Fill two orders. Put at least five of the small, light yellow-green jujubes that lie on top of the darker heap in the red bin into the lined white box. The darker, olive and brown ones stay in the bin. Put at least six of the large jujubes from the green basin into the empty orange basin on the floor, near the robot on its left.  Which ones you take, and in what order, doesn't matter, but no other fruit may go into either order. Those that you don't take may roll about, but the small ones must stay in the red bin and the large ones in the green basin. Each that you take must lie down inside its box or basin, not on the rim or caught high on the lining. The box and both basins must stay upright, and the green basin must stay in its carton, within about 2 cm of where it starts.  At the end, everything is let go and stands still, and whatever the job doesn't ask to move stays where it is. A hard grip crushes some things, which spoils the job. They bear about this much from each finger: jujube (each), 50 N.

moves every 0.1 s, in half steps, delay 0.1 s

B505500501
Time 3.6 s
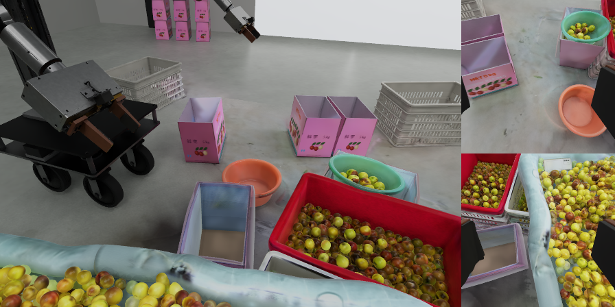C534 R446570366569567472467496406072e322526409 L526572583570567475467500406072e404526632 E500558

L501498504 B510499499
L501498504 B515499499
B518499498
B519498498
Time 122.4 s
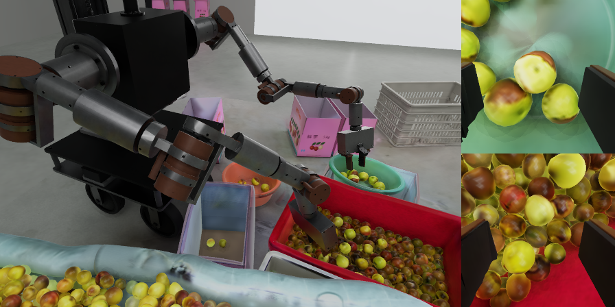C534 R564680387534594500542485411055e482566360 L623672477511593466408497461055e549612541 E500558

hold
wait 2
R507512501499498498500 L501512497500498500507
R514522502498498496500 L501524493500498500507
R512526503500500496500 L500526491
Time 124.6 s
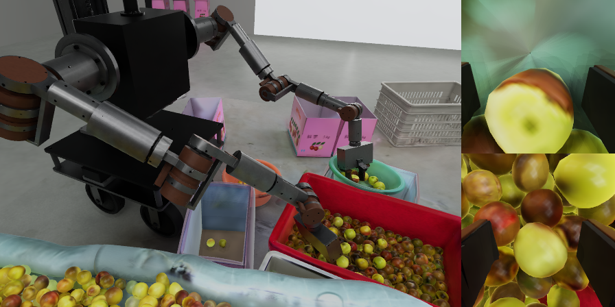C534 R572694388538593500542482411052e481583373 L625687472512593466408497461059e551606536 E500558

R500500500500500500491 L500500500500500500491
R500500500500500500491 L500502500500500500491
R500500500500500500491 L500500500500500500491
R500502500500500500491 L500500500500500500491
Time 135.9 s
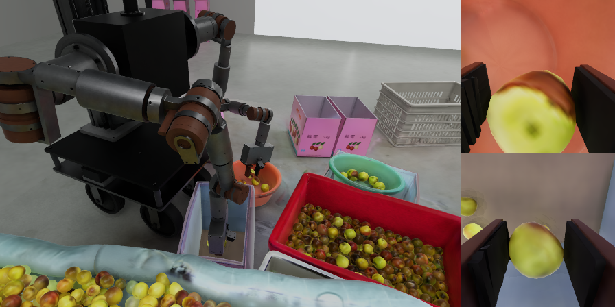C534 R488702402500600501491500400034e484556376 L520705505479596479420471448044e488650578 E500558

R498526501 L480520505
R498528501 L484524503
R498528501 L485526505
R498528501 L485524505501500502500e501500515
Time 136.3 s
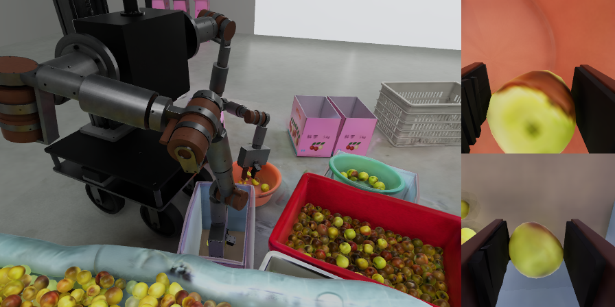C534 R487708402500600500491500400034e484562376 L517710506478595480421470447044e485650580 E500558

R498528501 L485524505e502500514
R498526501 L487524506501500502500
R498528501 L490524502
R500528500 L495526503
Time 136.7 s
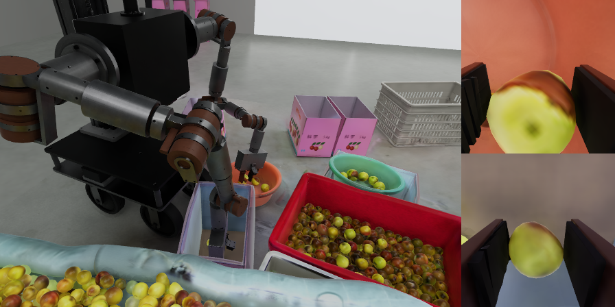C534 R487714402500600500491500400034e484567376 L514715506477595480421469447044e484650582 E500558

R498526501 L496528502
R498524501 L496526502
R498524501 L496524502
R499522503 L496522502
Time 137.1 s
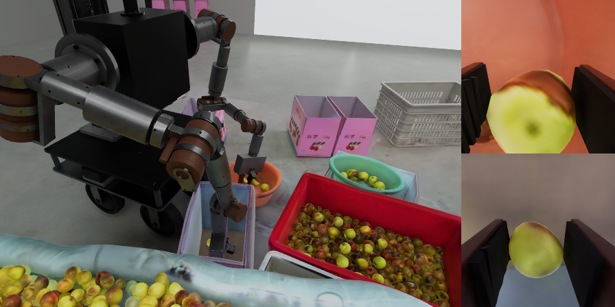C534 R487719402500600501491501400034e483573376 L513720506477595480421469447044e483650583 E500558

R500518500 L496518502
R500510500 L498510501e510500506
R498510501 L500510500e512500506
R501514502 L500514500
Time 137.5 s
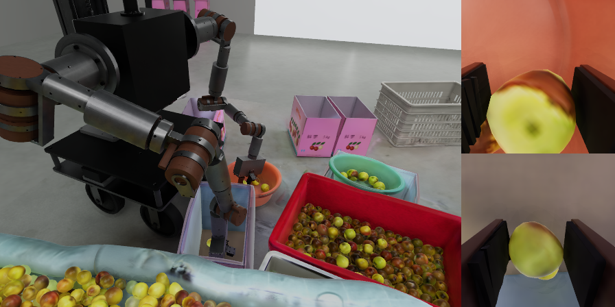C534 R487722402500600501491501400034e482576376 L513724507477595480421469447044e484650584 E500558

R501514502 L500514500
R498512501 L498514501
R498510501 L498512501
R500510500 L500510500
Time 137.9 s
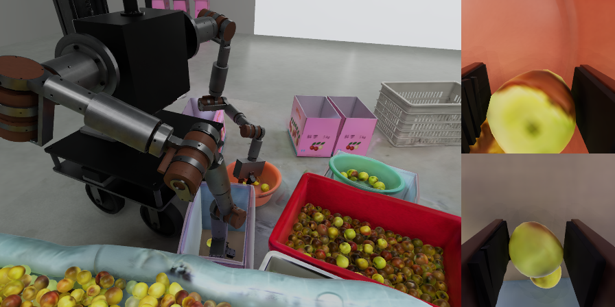C534 R487725402500600501491501400034e482579376 L512726507476595480421469447044e484650584 E500558

R500510500 L500508500
R500508500 L500508500
R500508500 L500508500
R500508500 L500508500
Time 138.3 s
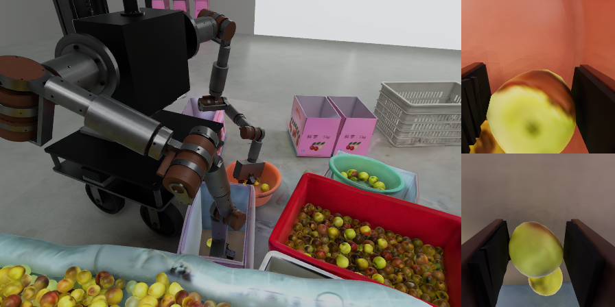C534 R487727402500600501491501400034e481581376 L512728507476595480421469447044e484650584 E500558

R501506502 L500506500
R501506502 L500506500
R500506500 L500506500
R498504501 L500506500
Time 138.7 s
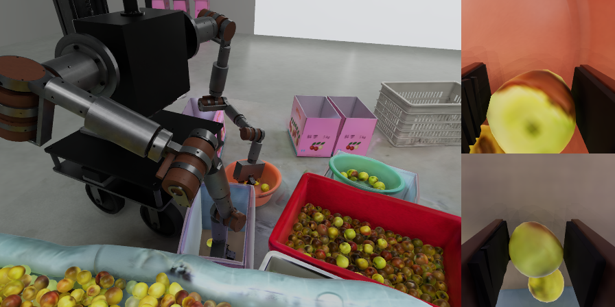C534 R487728402500600501491501400034e481582376 L512729507476595480421469447044e485650584 E500558

R500504500 L500506500
R500506500 L500506500
R501506502 L500506500
R500506500 L500506500
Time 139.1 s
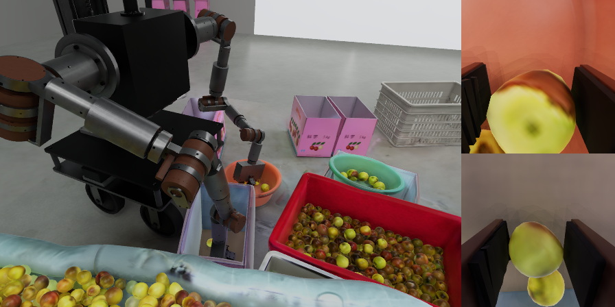C534 R487729402500600501491501400034e480583376 L512731507476595480421469447044e485650583 E500558

R500506500 L500506500
R500506500 L500506500
R501504502
R498502501500500500514 L498502501500500500514
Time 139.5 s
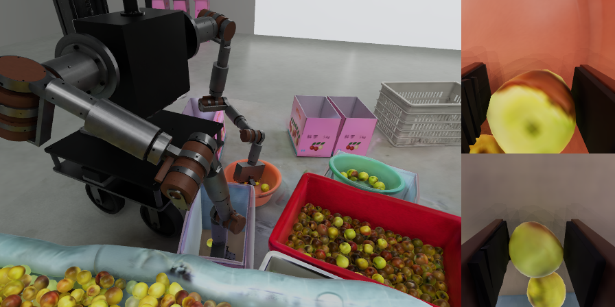C534 R487730402500600501491501400034e480584375 L512732507477595480421469447044e485650583 E500558

R500500500500500500513 L500500500500500500514
hold
hold
hold
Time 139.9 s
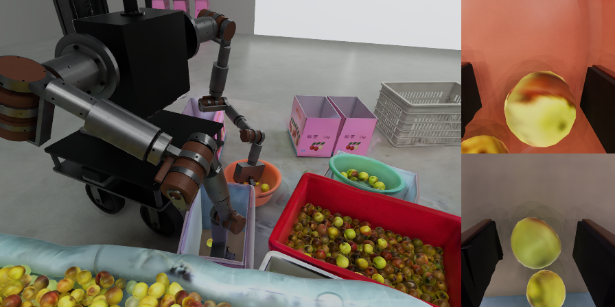C534 R487730402500600501491500400047e480584375 L512732507477595480421469447058e485650583 E500558

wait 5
R500490500 L501490502
R500478500 L500478500
R502472499 L500474500
R502472499 L500474500
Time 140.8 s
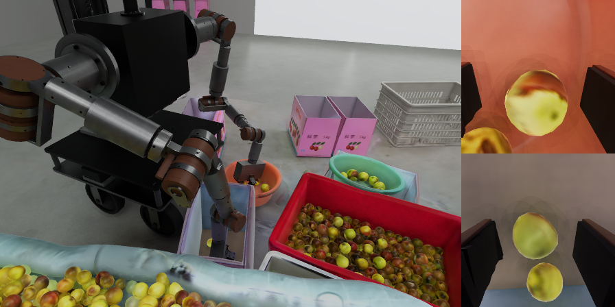C534 R487728402499600500491500400047e481582375 L513729506477595480421469447058e485650583 E500558

R502472499 L499474498
R502474499 L500474500
R502474499 L502474499
R502472499 L502474499
